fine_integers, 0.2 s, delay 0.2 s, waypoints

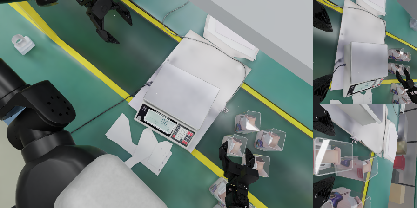R 527 -120 93, 66 56 -50, 65 -76 0, 86. L 327 484 288, 36 -61 -71, -86 -50 0, 89. Camera 205 40 1008, 11 19 -98, 86 -50 0
52687,-12018,9297,-23034,-8500,-13368,8617,32677,48362,28772,22522,-12964,9353,8873

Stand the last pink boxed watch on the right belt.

52017,-12483,13970,-23074,-8514,-13324,8770,32711,48338,28756,22551,-12943,9330,8794
